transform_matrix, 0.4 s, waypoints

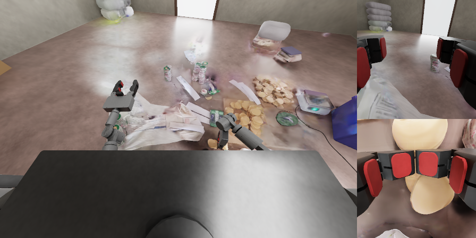R 440 -396 5, -5 -16 -99, -96 28 0, 1. L 812 412 418, 100 0 -6, 0 -100 0, 106. Base. Camera 136 1 968, 51 0 -86, 0 -100 0
right matrix: -0.271 -0.961 -0.051 0.440 -0.948 0.275 -0.161 -0.396 0.168 0.004 -0.986 0.005; gripper: 0.001
left matrix: 0.057 0.005 0.998 0.812 -0.003 -1.000 0.005 0.412 0.998 -0.003 -0.057 0.418; gripper: 0.106
base: 0.000 0.000 0.000

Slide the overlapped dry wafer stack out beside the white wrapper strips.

right matrix: -0.293 -0.955 -0.046 0.440 -0.941 0.297 -0.161 -0.390 0.167 -0.004 -0.986 0.007; gripper: 0.000
left matrix: 0.057 0.003 0.998 0.812 0.003 -1.000 0.003 0.411 0.998 0.002 -0.057 0.419
base: 0.000 0.000 -0.001
